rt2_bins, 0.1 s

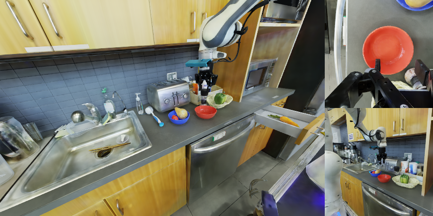R 509 65 340, 0 1 -100, 100 4 0, 54. Camera 76 559 538, 82 -38 -43, -46 -88 -11

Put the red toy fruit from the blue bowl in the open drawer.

0 132 147 124 128 128 128 95
